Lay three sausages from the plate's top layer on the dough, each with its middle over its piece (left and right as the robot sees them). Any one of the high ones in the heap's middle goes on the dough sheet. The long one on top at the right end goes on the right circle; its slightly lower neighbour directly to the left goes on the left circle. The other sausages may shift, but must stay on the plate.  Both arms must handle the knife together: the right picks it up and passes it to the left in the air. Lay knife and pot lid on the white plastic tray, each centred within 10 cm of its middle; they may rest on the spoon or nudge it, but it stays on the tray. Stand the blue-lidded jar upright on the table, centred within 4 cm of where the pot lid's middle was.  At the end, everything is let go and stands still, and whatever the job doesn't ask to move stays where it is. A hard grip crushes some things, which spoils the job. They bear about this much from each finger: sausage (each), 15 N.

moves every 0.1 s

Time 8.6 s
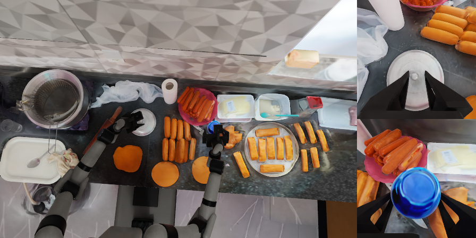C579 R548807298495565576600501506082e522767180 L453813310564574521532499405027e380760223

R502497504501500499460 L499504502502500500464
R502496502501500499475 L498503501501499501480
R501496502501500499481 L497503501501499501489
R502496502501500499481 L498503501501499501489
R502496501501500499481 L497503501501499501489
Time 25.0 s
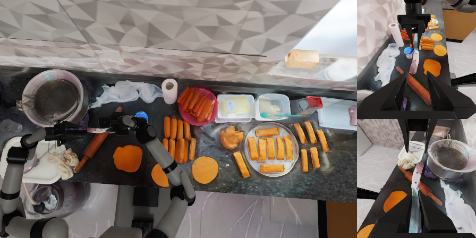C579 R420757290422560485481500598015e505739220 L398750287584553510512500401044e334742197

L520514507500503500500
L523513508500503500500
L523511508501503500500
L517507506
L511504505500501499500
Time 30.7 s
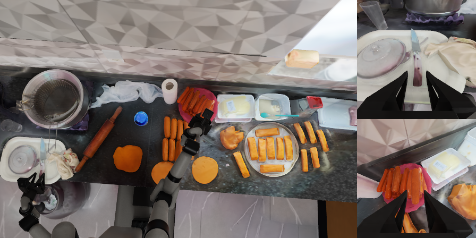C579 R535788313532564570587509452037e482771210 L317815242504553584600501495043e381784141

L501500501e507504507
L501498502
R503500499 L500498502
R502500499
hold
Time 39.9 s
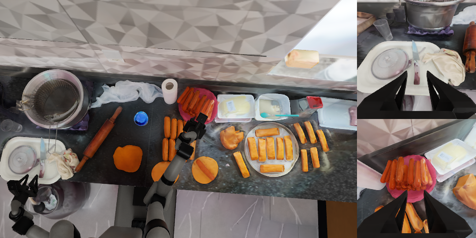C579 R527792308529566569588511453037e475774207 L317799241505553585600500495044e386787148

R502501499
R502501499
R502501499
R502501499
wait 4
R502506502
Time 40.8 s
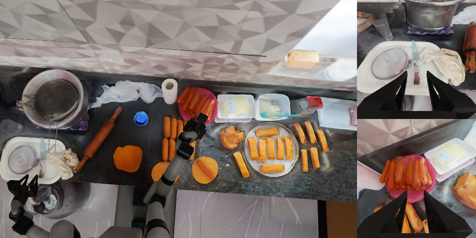C579 R528792308529566569587511452037e475774207 L317799241505553585600500495044e386787148

R502512504
R503525508
R504534511
R505533512
R506526514
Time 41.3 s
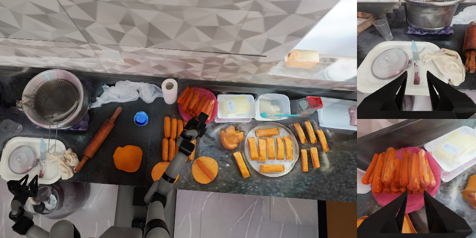C579 R531807313530567568587510451037e476773209 L317799241505553585600500495044e386787148

R507510517
R507501516
R507497512
R504498509
R503499504501499500495
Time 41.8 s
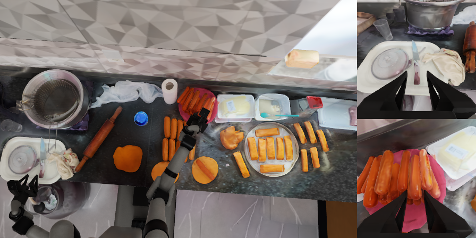C579 R533809318530567568587510452036e478768213 L317799241505553585600500495044e386787148

R502500501501499500495
R502500500500500500495
R501499500500500500495
R501501499500499500495
R501501499500499501495
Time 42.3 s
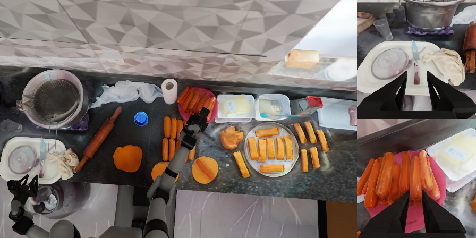C579 R533808319530566569587510452027e479768214 L317799241505553585600500495044e386787148

R501501499500500500495
R501500499500500500495
R500501499500500500495
R500501499500500500495
R500502499500500500495
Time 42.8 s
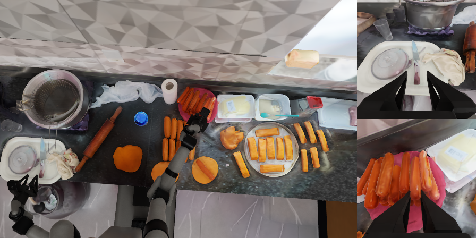C579 R533808319530566569587510452021e479768213 L317799241505553585600500495044e386787148

hold
hold
R500501499499500500508
R500498500
R500494501
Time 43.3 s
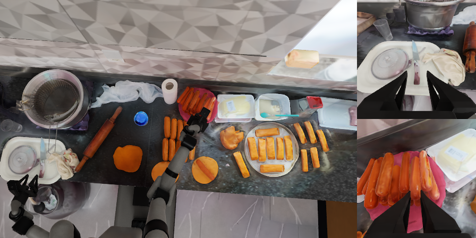C579 R533808319530566569587510452020e479768213 L317799241505553585600500495044e386787148

R498486498
R497479496
R494471496
R491468494
R491473495e489502499
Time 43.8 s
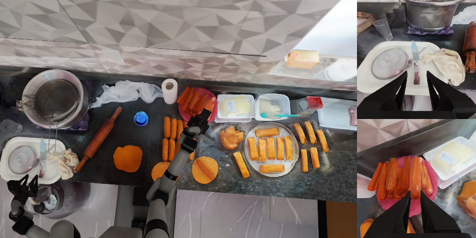C579 R533798314531566568587509452020e478770211 L317799241505553585600500495044e386787148

R492482496e490501500
R492492500
R495495502
R496496504
R496495504
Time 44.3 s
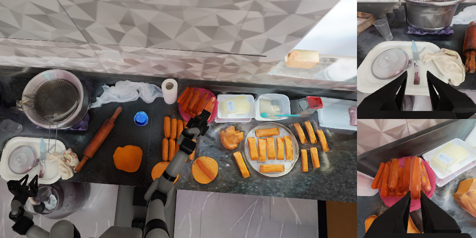C579 R532796313531567568587509451020e476771211 L317799241505553585600500495044e386787148

R496495504
R496495504
R497496503
R498497502
R499497501
R500498501
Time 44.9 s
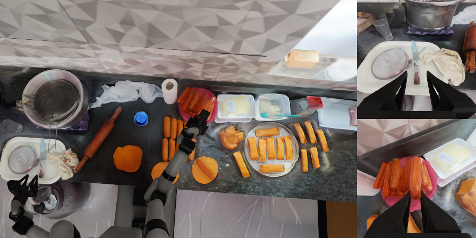C579 R531796313530567568587510452020e476771211 L317799241505553585600500495044e386787148

R500498501
hold
hold
hold
R499500497501497500500
R497500493501495500500
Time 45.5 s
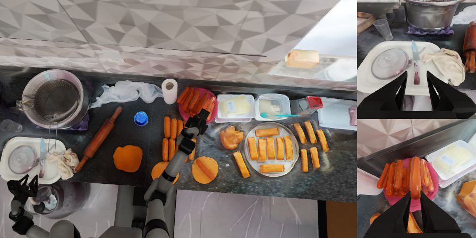C579 R530794314528565570588511455020e477772209 L317799241505553585600500495044e386787148

R494500485502490498500
R493505477502486498500
R491507468502480498500
R489506463502477497500
R488505460503474496500
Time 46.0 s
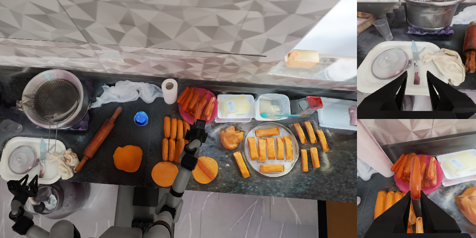C579 R523792302504559580599510487020e488782191 L317799241505553585600500495044e386787148

R484505460504472496500
R485504460504472495500
R488504459504473495500
R484505458503473496500
R483507457502473496500
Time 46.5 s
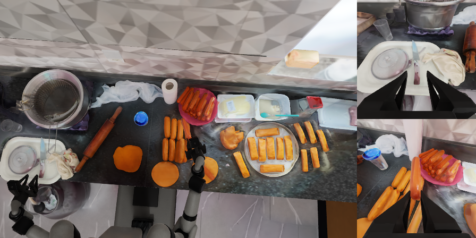C579 R514792282467553578592502538021e504783164 L317799241505553585600500495044e386787148

R480511454500473496500
R480513452499473495500
R478516449497472495500e518483459
R477519447495473495500e518481463
R477521446495473494500
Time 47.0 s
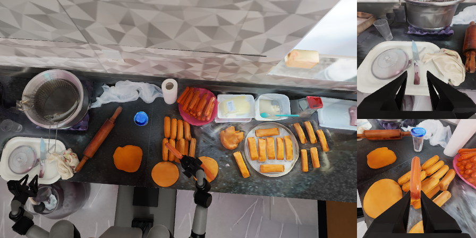C579 R503799257439560552563497578021e512777145 L317799241505553585600500495044e386787148

R476521447495473494500
R480522454495477495500
R483522461496480496500
R490522471498486497500
R495524479498491498500e510488492
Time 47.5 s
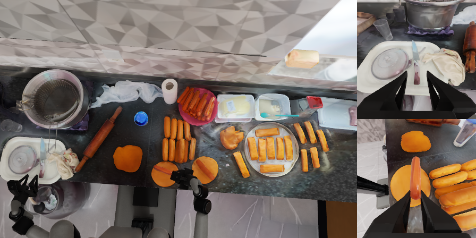C579 R493809238429566525532499595021e514772135 L317799241505553585600500495044e386787148

R499523488498495499500e511490497
R499520495
R501513499
R502509500
R502505501500501499517
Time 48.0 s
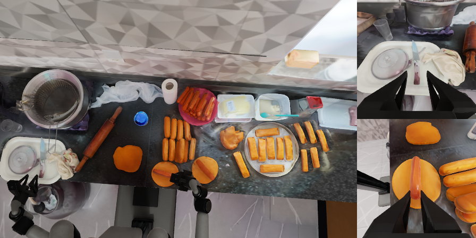C579 R492816235428566521528501596024e517770135 L317799241505553585600500495044e386787148

R502503501500501499517
R502501500501500500510
hold
R502501500
R502501500
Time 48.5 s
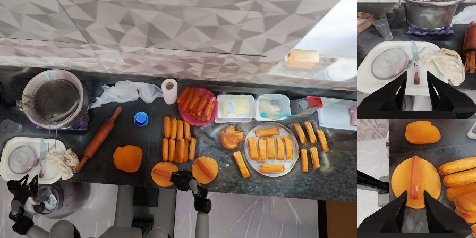C579 R492816236428567521528500596037e517770135 L317799241505553585600500495044e386787148

hold
hold
hold
hold
R500496500
R500492500
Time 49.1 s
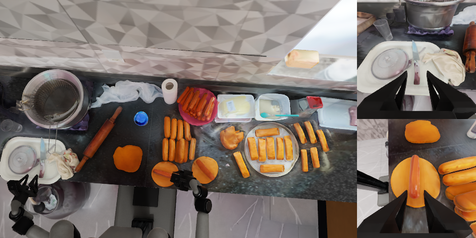C579 R493816236429567521528500596037e517770135 L317799241505553585600500495044e386787148

R501486503500501500500
R499481505499502501500
R503477512499506502496
R505474520500509502500
R509472531501514503500
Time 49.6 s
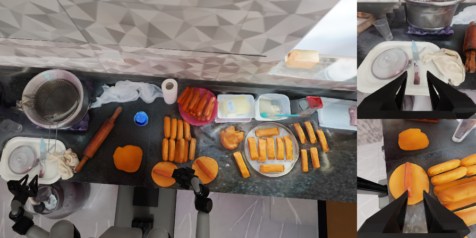C579 R496807242431566528539502592033e517770138 L317799241505553585600500495044e386787148

R511471539502518504500
R515474549502523505500e506504527
R515478554501525507500e506505533
R517482555500526506500
R520483556501527506500
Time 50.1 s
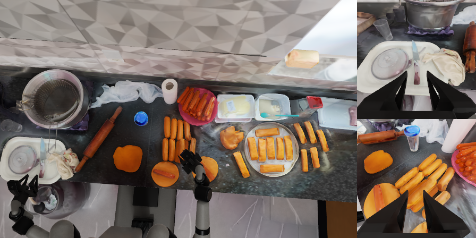C579 R505797267445561557575505566033e518774152 L317799241505553585600500495044e386787148

R518484553502527506500
R519486551501527506500
R517489548500527507500
R518491546500528507500
R516493544500528507500
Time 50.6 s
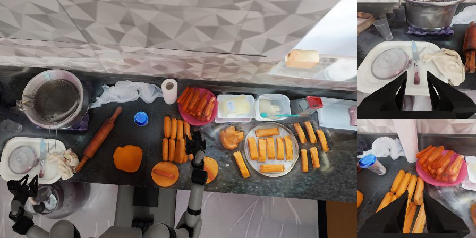C579 R516793292475557578597514521033e507780175 L317799241505553585600500495044e386787148

R513495542500527507500e463505549
R512495542499527507500e460499551
R513495542499527507500
R509494540500524506500
R507494536501522506500
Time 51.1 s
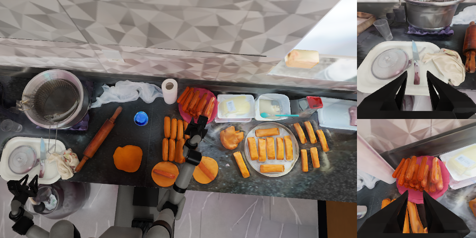C579 R525794311509558581594523473033e488778199 L317799241505553585600500495044e386787148

R509494528501519505500
R506495524500515505500
R504495518500510503500
R502495513501506502500
R501497506501503501500
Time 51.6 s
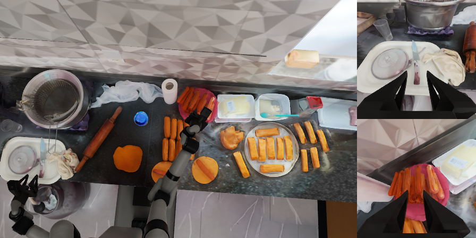C579 R529792320522559578585527455033e480770211 L317799241505553585600500495044e386787148

Re492497504
Re493498503
R498499501
R497498501
R498498501
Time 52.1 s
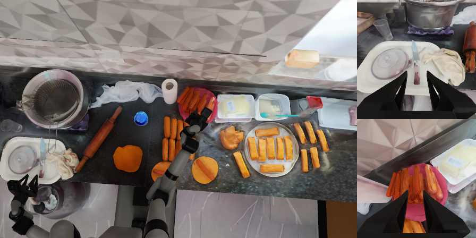C579 R529793320524559577584527453033e478769212 L317799241505553585600500495044e386787148

R498499501
hold
hold
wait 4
R502504504
R504508508
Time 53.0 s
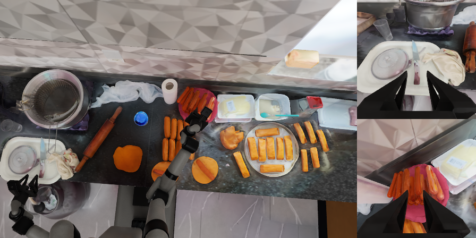C579 R529793321523559578584528454033e479768213 L317799241505553585600500495044e386787148

R507518516
R510524521499499500500
R511524519
R511519518500499499500
R506515513
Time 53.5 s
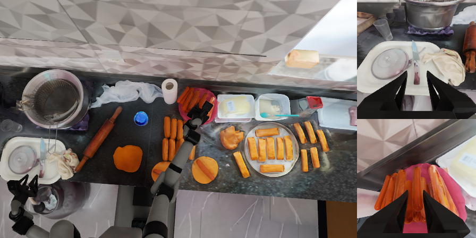C579 R532804331521559578585528455033e484759219 L317799241505553585600500495044e386787148

R504513507
R503509504500500499495
R502507502500500500495
R502504500500500500495
R502504498499500500495
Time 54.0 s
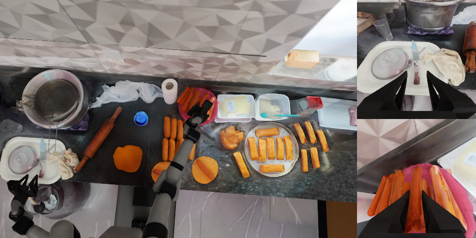C579 R533807333522559578585527455026e487755222 L317799241505553585600500495044e386787148

R501503498499500500495
R501504498499500500495
R501503498500500500495
R501504498499500500495
R501502499499500500495e498498502
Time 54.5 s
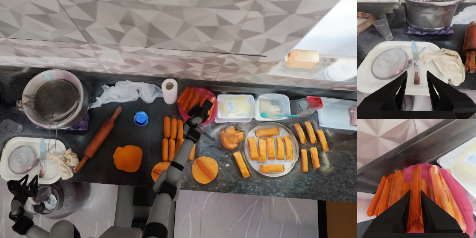C579 R533807333522559578585527455022e487755221 L317799241505553585600500495044e386787148

R501502499
R500499499500500500508
R499496500
R498489497
R496480497
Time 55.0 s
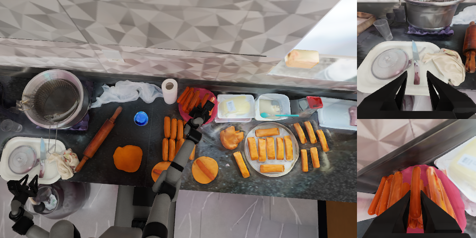C579 R534804331522559578585527455021e486757221 L317799241505553585600500495044e386787148

R493474494
R490474490
R491479492
R494489493
R497497495
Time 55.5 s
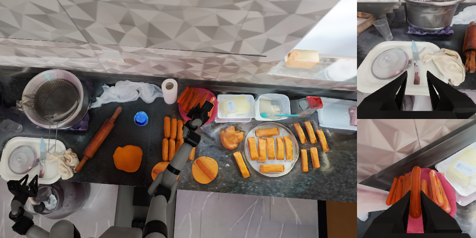C579 R531794328521558579585528456021e481762218 L317799241505553585600500495044e386787148

R499499499
hold
hold
hold
hold
hold
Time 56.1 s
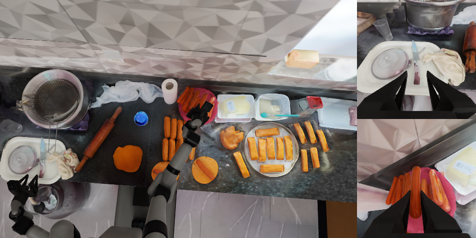C579 R531794328521559578585528456021e480763217 L317799241505553585600500495044e386787148

hold
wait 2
R496498496501498500500
R491497493501495500500
R479498487502488500500
R471501481502483499500
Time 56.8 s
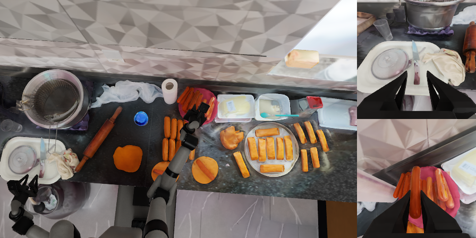C579 R525791326515557581589528464022e479767214 L317799241505553585600500495044e386787148

R466501471503479499500
R460501465504474499500
R453500463504471498500
R452500461504469498500
R451498461504468498500
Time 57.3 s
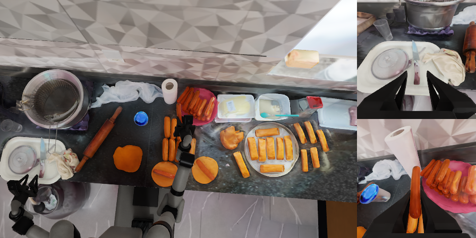C579 R503789311477549584596526511022e489781193 L317799241505553585600500495044e386787148

R451497461504469498500
R449498462505469497500
R448500462505469497500
R449507460503470496500
R448510459503470494500
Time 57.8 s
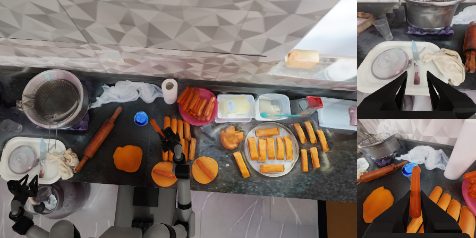C579 R477788292439546564577518561022e505781177 L317799241505553585600500495044e386787148

R447517457503470493500
R449522457503470491500
R451527457502471490500
R452527457502471489500
R458525463503474490500
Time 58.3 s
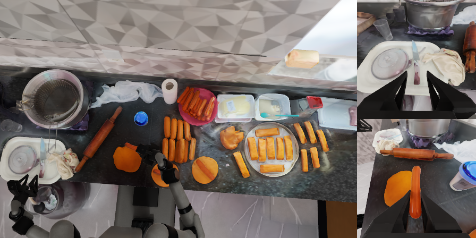C579 R446800268420555525533505594022e516775172 L317799241505553585600500495044e386787148

R466525470503477491500
R477528478501484493500e506491511
R482527483501488496500
R493523492501494497500
R497519496500497499500
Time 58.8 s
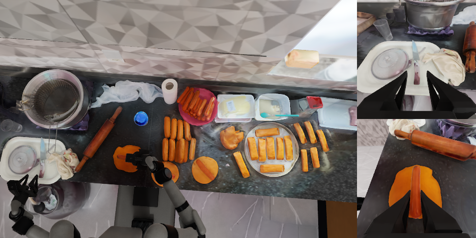C579 R437813260422562509511500599022e518772175 L317799241505553585600500495044e386787148

R498512498
R498509497
R499505497499499500516
R499503497499499500516
R498501498499500500510
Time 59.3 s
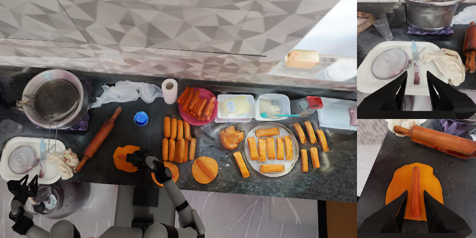C579 R437815260422562509510499599036e517772176 L317799241505553585600500495044e386787148

R499502498
R498501497
R499501497
R499501498
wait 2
R500497499
R500492500
R500482502
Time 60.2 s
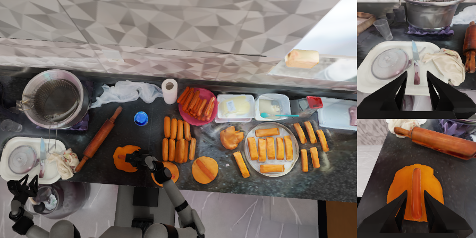C579 R436814259422562509511500599037e517772176 L317799241505553585600500495044e386787148

R501475505
R502468510
R504463516
R503465518
R502469519
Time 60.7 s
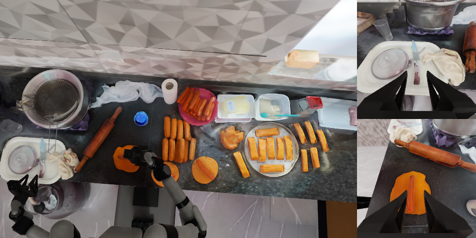C579 R437800264422563508511500599037e518769181 L317799241505553585600500495044e386787148

R501478514
R501483511
R502493505
R501497502
R501498502
R501498502
R501499501
R501499501
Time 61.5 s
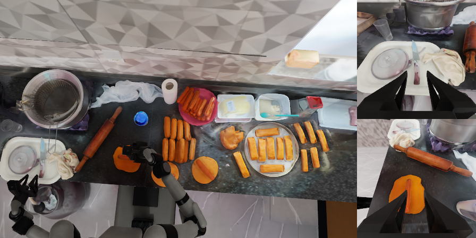C579 R437795268422562509510499599037e518768185 L317799241505553585600500495044e386787148

R501499501
hold
hold
hold
hold
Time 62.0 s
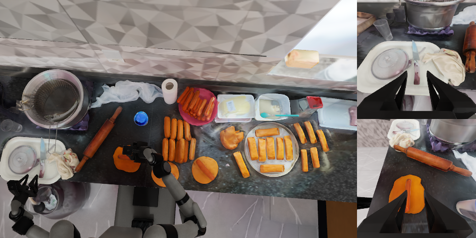C579 R437795268422562509511500599037e518768185 L317799241505553585600500495044e386787148

hold
hold
hold
hold
hold
